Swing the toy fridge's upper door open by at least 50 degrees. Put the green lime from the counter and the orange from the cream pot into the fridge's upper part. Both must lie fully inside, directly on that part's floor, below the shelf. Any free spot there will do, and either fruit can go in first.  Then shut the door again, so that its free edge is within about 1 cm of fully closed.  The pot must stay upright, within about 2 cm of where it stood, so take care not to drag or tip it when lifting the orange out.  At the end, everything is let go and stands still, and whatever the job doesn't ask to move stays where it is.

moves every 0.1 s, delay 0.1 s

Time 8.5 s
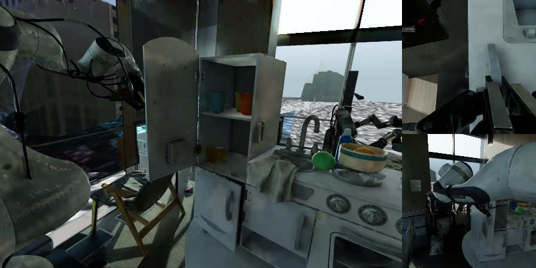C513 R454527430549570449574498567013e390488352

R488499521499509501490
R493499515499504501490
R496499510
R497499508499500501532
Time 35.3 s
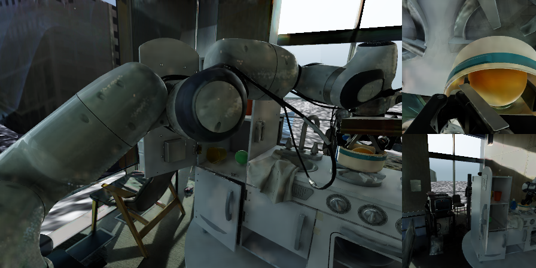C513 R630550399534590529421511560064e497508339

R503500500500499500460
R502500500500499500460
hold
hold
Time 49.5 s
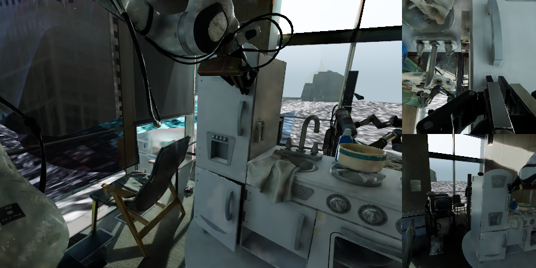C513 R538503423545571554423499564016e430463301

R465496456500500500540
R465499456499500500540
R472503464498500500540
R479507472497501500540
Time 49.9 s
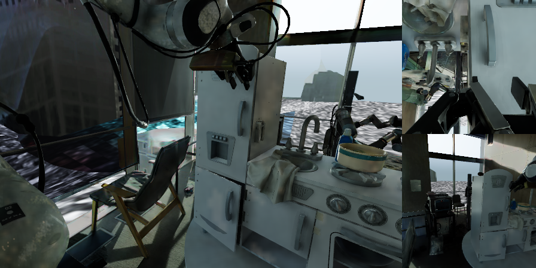C513 R532499417545569557423498564050e425464293

R486509479497501500535
R490510484496501500526
R492509486496501500518
R492508486496501499509
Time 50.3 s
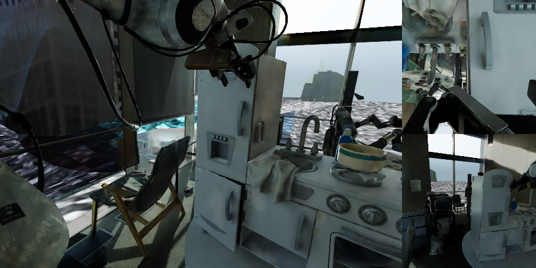C513 R529499414544569557423497564085e423465290

R493505487497501499500
R494503490
R496501493
R498500497
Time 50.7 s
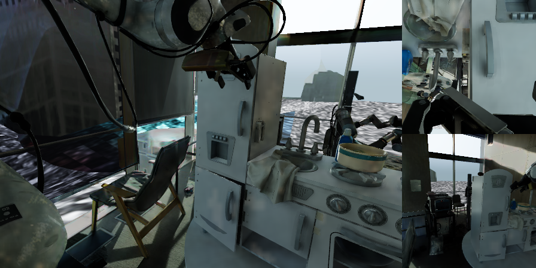C513 R527501411545571555423500564089e421466288

hold
R501500502
R502500503
R502500503
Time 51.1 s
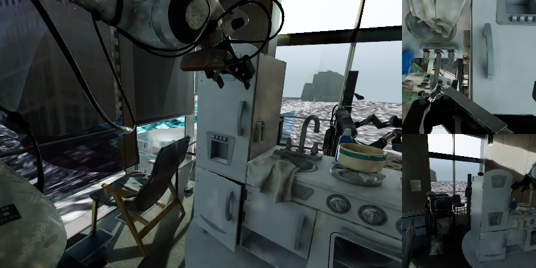C513 R527501410545571554423500564089e420466287

R502500503
R502500503
R502500503
R502500503
R502499503
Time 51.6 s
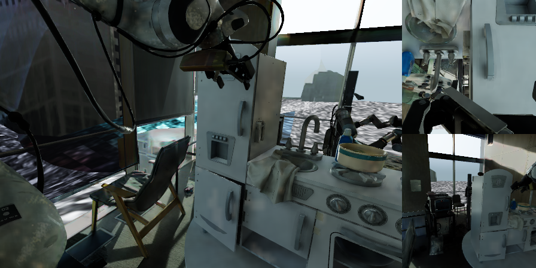C513 R527501410545571554423500564089e420466288

R502498502
R502497502
R501497502
R501497502
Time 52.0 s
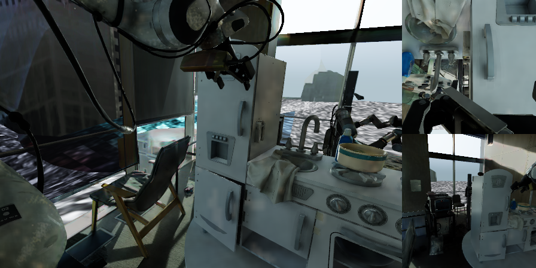C513 R527501410545571554423500564089e420466288

R501499501
hold
hold
hold
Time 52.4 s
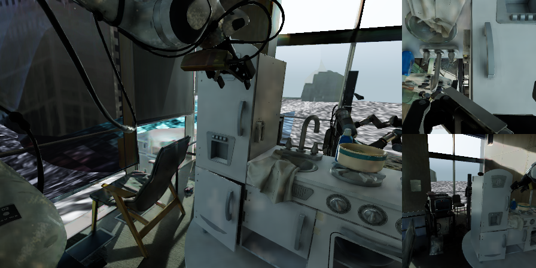C513 R527501411545571554423500564089e420466288

hold
hold
hold
hold
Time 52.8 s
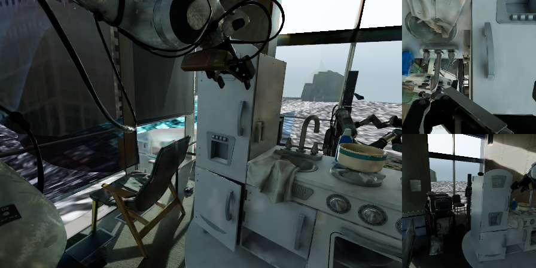C513 R527501411545571554423500564089e420466288

hold
hold
hold
hold
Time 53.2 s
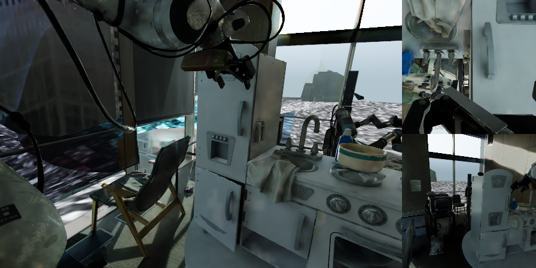C513 R527501411545571554423500564089e420466288

hold
hold
hold
hold
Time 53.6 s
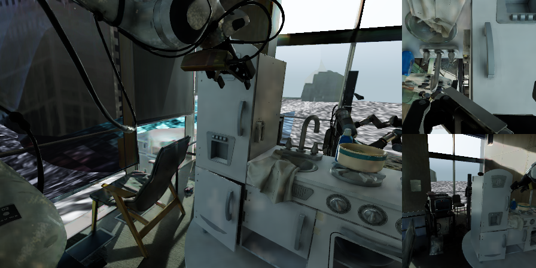C513 R527501411545571554423500564089e420466288

done
